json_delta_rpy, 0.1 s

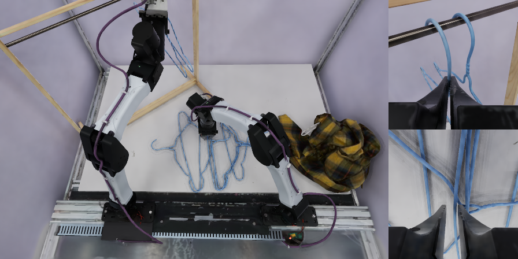R 327 4 33, 24 1 -97, 5 -100 0, 17. L 544 174 498, 95 4 29, 8 -99 -14, 4. Camera -160 16 962, 49 4 -87, 3 -100 -3

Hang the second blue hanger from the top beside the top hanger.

{"right": {"grip": 0.19}, "left": {"position": {"x": 0.4, "y": 0.2, "z": 0.8}, "rotation": {"roll": 0.0, "pitch": -0.2, "yaw": 0.0}, "grip": 0.00}}
